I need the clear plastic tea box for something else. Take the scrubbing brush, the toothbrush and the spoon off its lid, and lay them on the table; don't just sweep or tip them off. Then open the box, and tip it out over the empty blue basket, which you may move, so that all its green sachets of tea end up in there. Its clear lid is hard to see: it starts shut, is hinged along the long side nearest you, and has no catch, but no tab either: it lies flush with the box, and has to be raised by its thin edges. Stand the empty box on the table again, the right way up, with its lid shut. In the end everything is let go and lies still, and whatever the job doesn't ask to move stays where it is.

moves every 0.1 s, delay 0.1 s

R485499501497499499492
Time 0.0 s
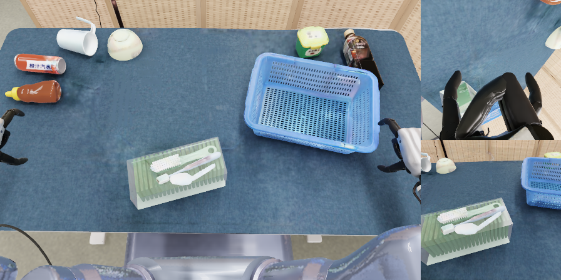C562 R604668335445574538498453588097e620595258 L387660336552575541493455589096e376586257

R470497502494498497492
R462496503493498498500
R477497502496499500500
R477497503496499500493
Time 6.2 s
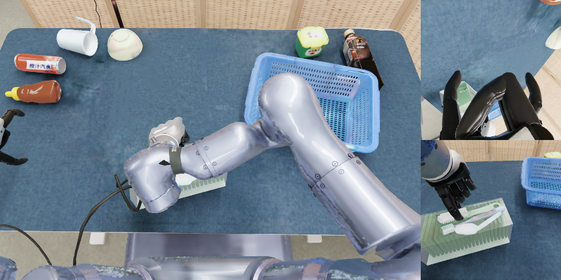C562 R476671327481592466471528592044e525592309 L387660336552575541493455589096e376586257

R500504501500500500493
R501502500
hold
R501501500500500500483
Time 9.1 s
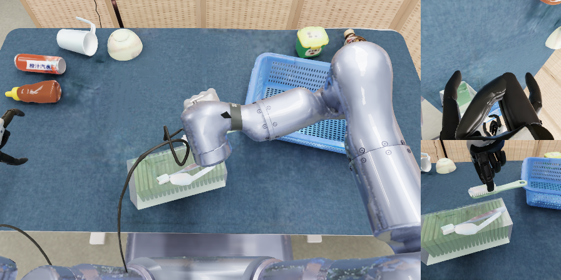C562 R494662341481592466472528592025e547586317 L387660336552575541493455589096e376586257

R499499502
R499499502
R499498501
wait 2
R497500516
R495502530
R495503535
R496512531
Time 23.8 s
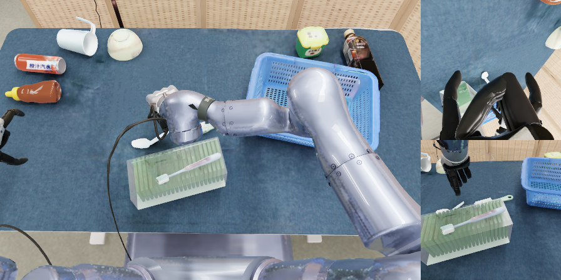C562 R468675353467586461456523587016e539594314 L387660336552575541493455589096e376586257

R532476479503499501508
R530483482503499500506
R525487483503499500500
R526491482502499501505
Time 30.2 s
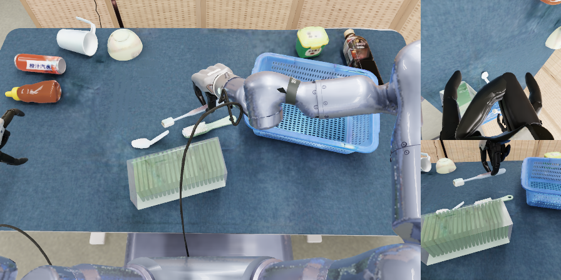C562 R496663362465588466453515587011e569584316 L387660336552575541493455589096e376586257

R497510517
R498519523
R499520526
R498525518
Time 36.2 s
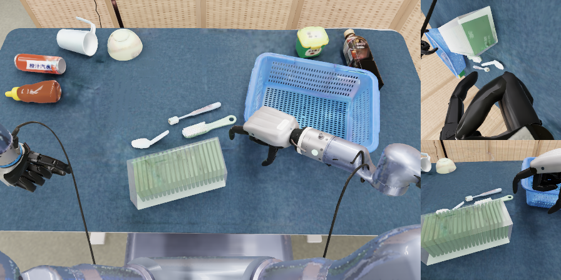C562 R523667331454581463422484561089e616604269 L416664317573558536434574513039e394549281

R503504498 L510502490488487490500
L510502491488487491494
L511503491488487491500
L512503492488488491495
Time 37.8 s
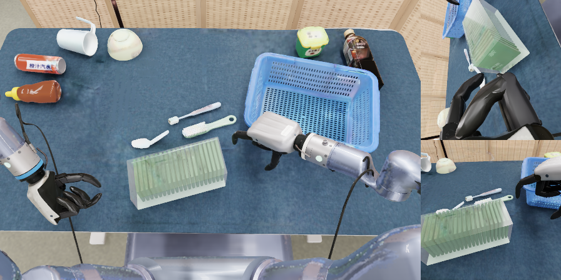C562 R524669330454581463422483560089e616607266 L435671309572548550489579439019e389579290

L507504500496496497500
L507503500496497497500
L504502500498498498500
hold
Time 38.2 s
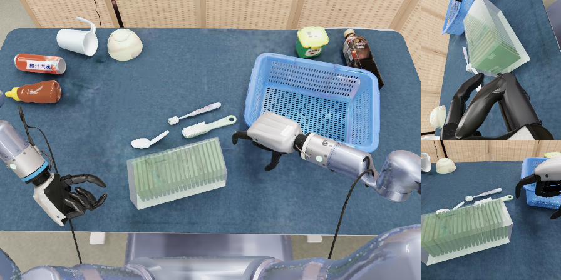C562 R524669330454581463422483560089e616607266 L437672309571548551496576435019e389583291

hold
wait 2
R496508502 L510508503
R493515504 L518515506
R492516503 L519515507
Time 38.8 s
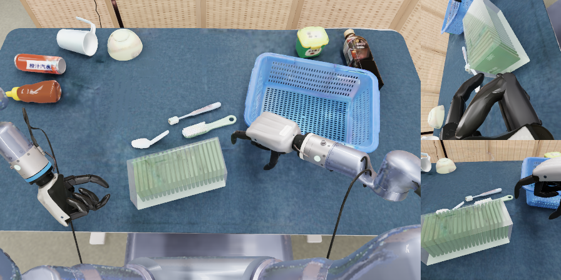C562 R523671331454581464422482560089e615609266 L440674309571548551496576435019e390585291

R492514503 L514512506
R493513503 L511509504
R494512502 L509507504
R496509501 L506505503
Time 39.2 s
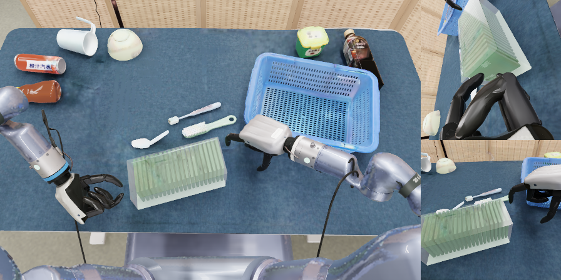C562 R520676332454581464422482560089e613614268 L445679311571548551497576435019e393589294

R496507501 L504503502
R496507502 L503501501
R495506501 L504500501
R496505501 L504500501
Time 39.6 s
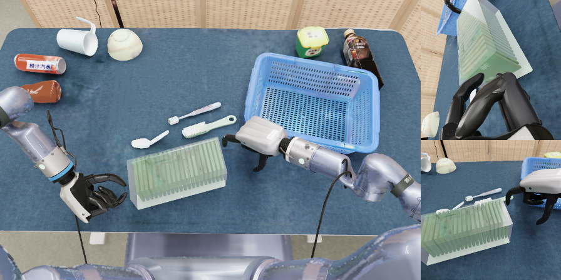C562 R518678333454581464422482560089e611617269 L447680312571548552497576435019e394590295

R496503500 L502500501
R495502499
R496501498
R498501498
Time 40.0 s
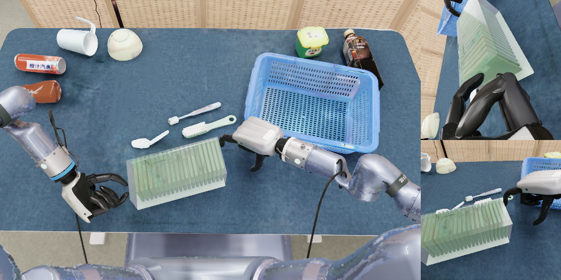C562 R517679333454581464422483560090e610618270 L448680312571547551497576435019e394590295

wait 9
R499500499
R504500493 L505500496500501500500
R509499486500502500500 L509500492500503500500
R512499482500503500500 L511499490500503500500
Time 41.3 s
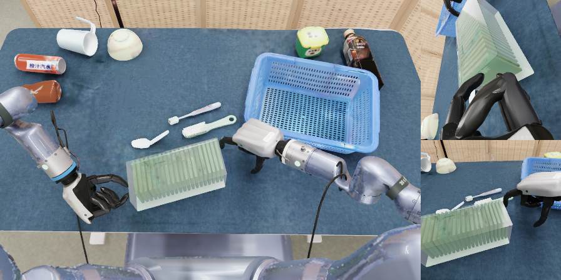C562 R518680332454581464423483561090e610618268 L449680311572548550495575434019e394590295

R512499482500503501500 L510499491500503500500
R512499482500503501500 L510499491500503499500
R512499483 L510500491501503500500
R512499483500503500500 L510500490501503500500
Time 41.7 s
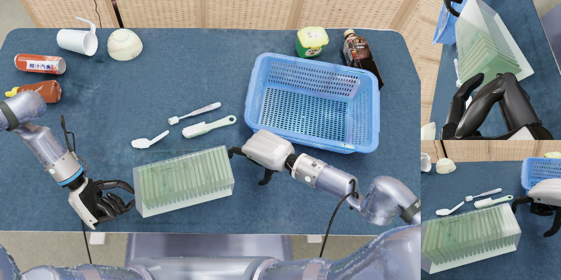C562 R522680324452581466425482564090e612618256 L453680307574548547493575434019e394589296

R512498483500503500500 L510499491
R512499483500503500500 L510500491500503500500
R512499483500503500500 L510500490500503500500
R508495490 L506500494
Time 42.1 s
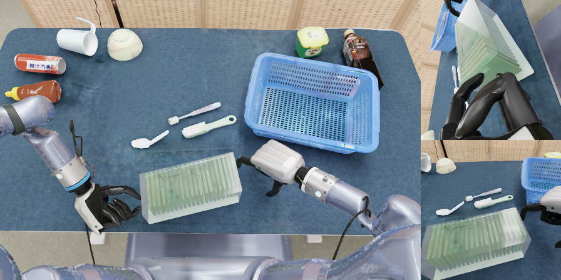C562 R527680317451581468428483567090e613617246 L457680303576548544490575435019e394588296

R503491497 L502500497
R501487500
R501487499
R501489500
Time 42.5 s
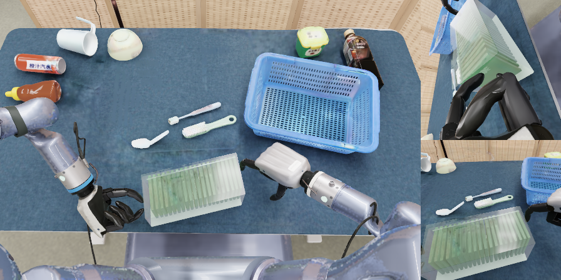C562 R528677315450581468429483568090e613614242 L458680302576548544490575435019e395588296

R501491499
R501491499
R501491498
R501491498
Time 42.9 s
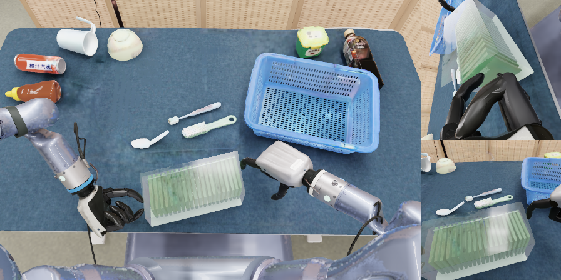C562 R528673314450581468428483568090e615612242 L458680302576548544490575435019e395588296

R501492498
R501493499
R501496500
R501498501
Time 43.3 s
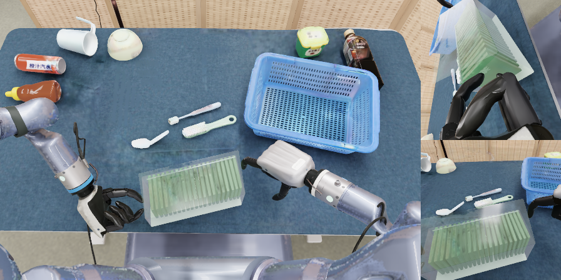C562 R528671313450581468428483568090e616609242 L458680302576548544490575435019e395588296

R501499501
R501499501
R501499501
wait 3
R501499502492501503500
R502499503485501506500
R504501506483501505500
R503501506483501506500
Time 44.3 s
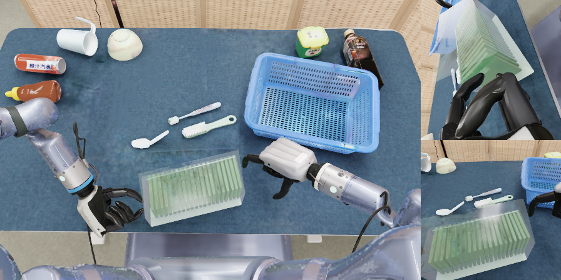C562 R529670314444572458431488571090e618605249 L458680302576548544490575435019e395588296

R502501505483501506500
R502501505483501506500
R501500505483501506500
R501500505483501506500
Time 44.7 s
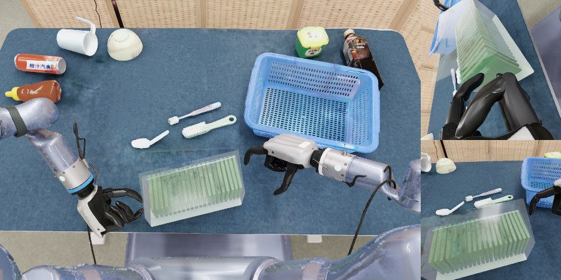C562 R530670316437552443434501575090e619597263 L458680302576548544490575435019e395588296

R500500505483501506500
R499501506483501506500
R497501505483501506500
R496500504483501506500
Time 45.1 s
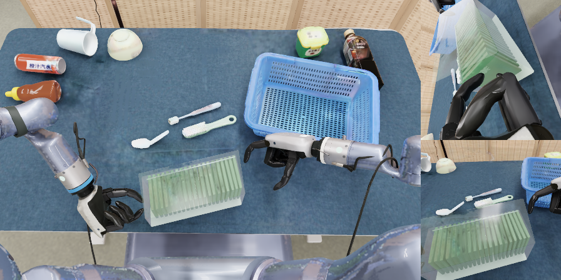C562 R529670319430530435435514575090e616592276 L458680302576548544490575435019e395588296

R494499502483500507500
R493499500483500507500e489506521
R493499499483501507500e489509518
R494500498484500506500
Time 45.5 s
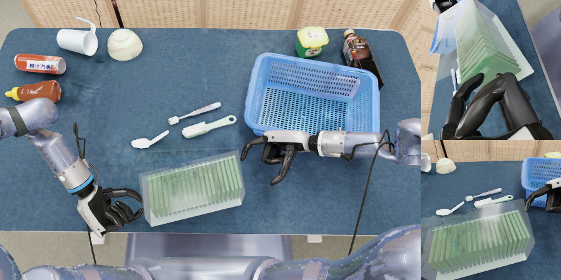C562 R527669320427504432435527572090e612592285 L458680302576548544490575435019e395588296

R490498497489500504500
R486497495496500501500
R490488494493502498500
R496481495490504496500
